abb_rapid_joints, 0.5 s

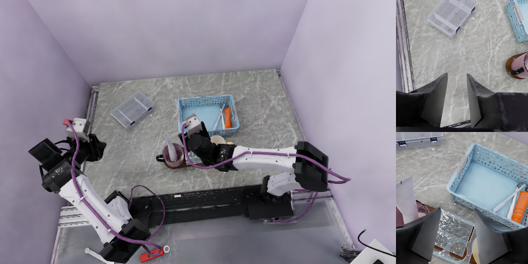R joints 67 80 48 3 41 12, 248 1 187, 87 34 -36, 41 -90 13, 55. L joints 43 44 55 -57 47 35, 207 347 261, 85 -21 -48, -23 -97 2, 34. Camera -148 -1 940, 47 -3 -88, -10 -100 -2
T_ROB_R: MoveAbsJ [66.5,80.4,48.3,3.1,41.1,11.8], vmax, fine, tool0;
T_ROB_R: g_MoveTo 54.6;
T_ROB_L: MoveAbsJ [42.7,43.7,55.5,-57.1,46.6,35.1], vmax, fine, tool0;
T_ROB_L: g_MoveTo 33.7;

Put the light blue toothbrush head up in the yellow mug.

T_ROB_R: MoveAbsJ [52.8,83.6,66.5,-28.1,29.8,23.5], vmax, fine, tool0;
T_ROB_R: g_MoveTo 54.7;
T_ROB_L: g_MoveTo 34.0;
